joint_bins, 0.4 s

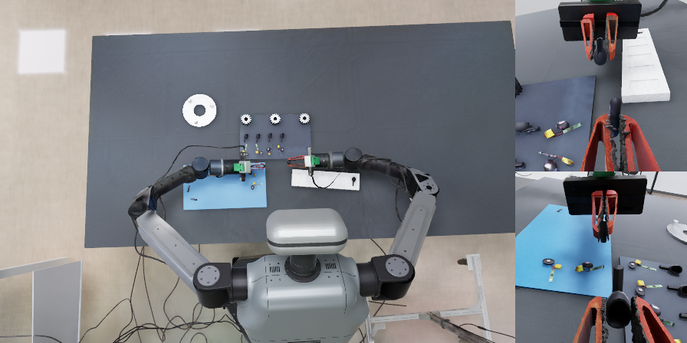R joints 4 141 -83 76 -26 -125, 386 -24 91, 1 99 -16, 99 1 16, 13. L joints -5 134 -81 -72 31 124, 376 90 92, 1 -98 -20, -98 3 -18, 5. Camera 170 116 1482, 13 -1 -99, -4 -100 0

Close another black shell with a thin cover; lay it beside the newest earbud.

126 134 119 145 121 120 0 131 137 116 103 138 139 0
